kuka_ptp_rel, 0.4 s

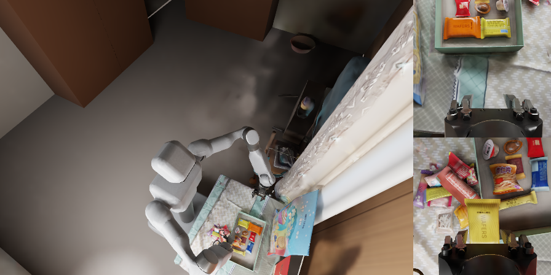R joints 40 71 -127 97 74 -19 -9, 400 -139 109, 3 10 -99, 100 -3 2, 59. L joints -33 -42 108 -81 -43 12 39, 461 301 130, 0 -20 -98, -100 -8 2, 56. Camera 367 -347 1858, -25 47 -84, 88 47 0

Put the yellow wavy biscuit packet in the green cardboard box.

R: PTP_REL {A1 -7.49, A2 3.65, A3 5.90, A4 -25.04, A5 -3.97, A6 4.97, A7 -19.02}
R: GRIP(56.1)
L: GRIP(56.5)
